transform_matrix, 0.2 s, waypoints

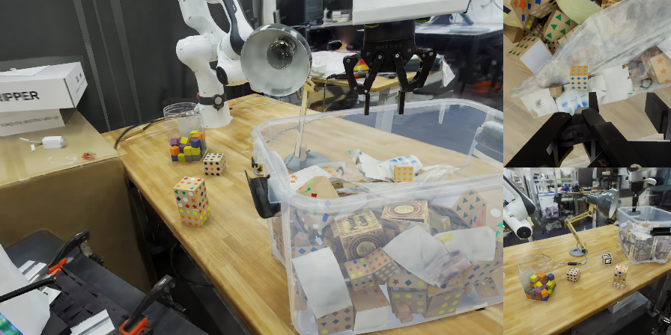R 548 -372 309, -2 -7 -100, -31 95 -6, 50. Camera -10 -472 490, 72 51 -48, 54 -84 -7
matrix: -0.950 -0.312 -0.020 0.548 -0.310 0.948 -0.065 -0.372 0.040 -0.056 -0.998 0.309; gripper: 0.050

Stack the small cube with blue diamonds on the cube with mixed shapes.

matrix: -0.948 -0.313 -0.056 0.573 -0.309 0.949 -0.068 -0.404 0.074 -0.047 -0.996 0.285; gripper: 0.051
